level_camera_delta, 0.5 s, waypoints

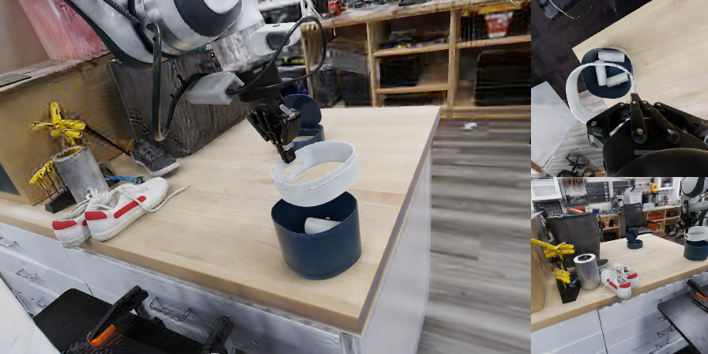R -18 266 565, 17 98 -3, -57 13 81, 2. Camera 431, -10 47 88, 98 21 0

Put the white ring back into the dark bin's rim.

R488510480501500501498
